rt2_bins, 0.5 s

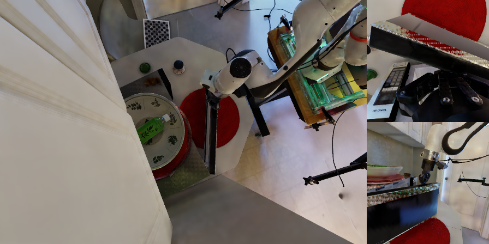R 648 -1 281, 21 -1 -98, 3 100 -1, 1. Camera 842 193 1249, -5 -14 -99, -94 35 0

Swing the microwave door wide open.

0 78 194 129 128 142 159 254
